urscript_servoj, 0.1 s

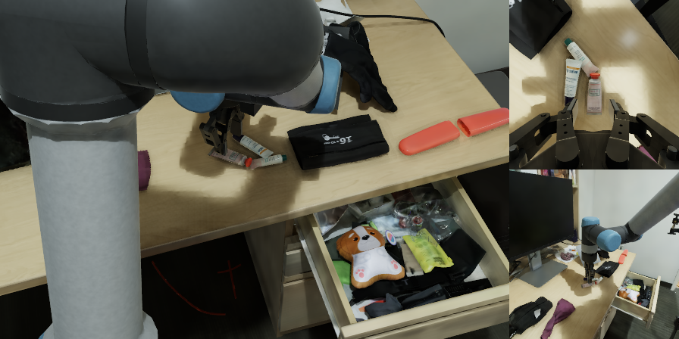R joints -210 -69 118 -138 -90 106, 508 -140 55, 0 0 -100, -69 72 0, 44. Camera -194 32 851, 60 -19 -78, -30 -95 0
servoj([-3.6663, -1.2118, 2.0542, -2.4129, -1.5712, 1.8553])
rq_move(122)

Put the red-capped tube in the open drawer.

servoj([-3.6634, -1.1971, 2.0624, -2.4360, -1.5712, 1.8582])
rq_move(148)
